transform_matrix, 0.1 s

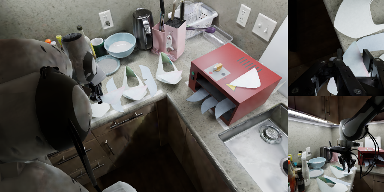R 512 147 166, 0 0 -100, 99 12 0, 39. Camera -11 -174 862, 60 13 -79, 8 -99 -10
matrix: -0.124 0.992 0.001 0.512 0.992 0.124 0.003 0.147 0.003 0.001 -1.000 0.166; gripper: 0.039

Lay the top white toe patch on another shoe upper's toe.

matrix: -0.072 0.997 0.003 0.524 0.997 0.072 0.001 0.190 0.000 0.003 -1.000 0.153; gripper: 0.000
